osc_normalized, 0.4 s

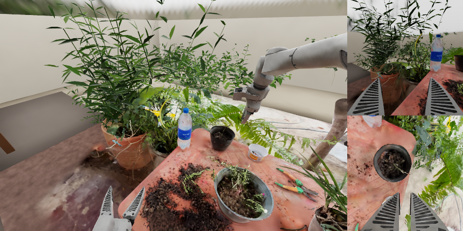R 710 -374 233, 28 -8 -96, 89 -35 29, 26. L 357 209 137, 99 0 -14, 0 -100 0, 119. Base. Camera 49 24 685, 84 0 -54, 0 -100 0

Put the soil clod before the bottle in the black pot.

[-0.125, -0.413, 0.055, 0.006, 0.033, -0.145, 0.55, 0.000, 0.000, 0.000, 0.000, 0.000, 0.000, -0.98, 0.000, 0.000, -0.011]
